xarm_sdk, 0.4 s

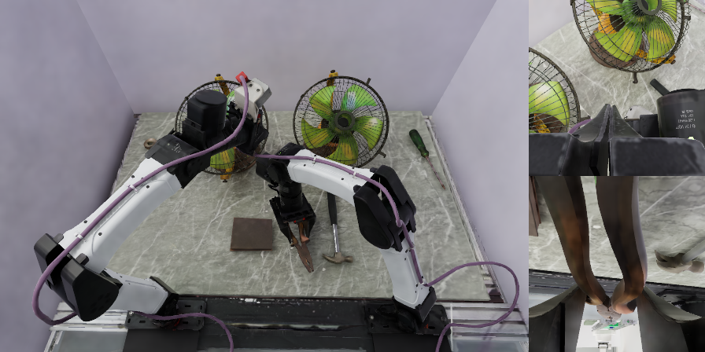R 199 -36 75, -20 -9 -98, 31 -95 2, 46. L 336 50 336, 68 -65 -33, -69 -73 1, 0. Camera -162 24 872, 57 4 -82, 2 -100 -3
right.set_servo_cartesian([199.0, -36.3, 75.0, 178.6, 12.7, 17.5])
right.set_gripper_position(443)
left.set_servo_cartesian([336.2, 50.0, 335.8, 178.5, -70.7, -41.9])
left.set_gripper_position(0)

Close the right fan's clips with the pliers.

right.set_servo_cartesian([200.5, -34.9, 86.5, 179.1, 11.4, 17.6])
right.set_gripper_position(0)
left.set_servo_cartesian([336.5, 49.7, 336.0, 178.6, -70.7, -42.0])
